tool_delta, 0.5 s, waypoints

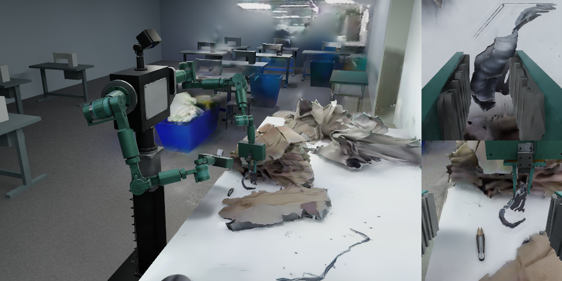R 71 743 1743, 40 34 85, 91 0 -42, 62. L 238 885 1932, 6 100 -4, -83 7 55, 23. Camera 1015, 0 34 94, 100 0 0

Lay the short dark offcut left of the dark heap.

R497499500500500501499 L606516337493498480477
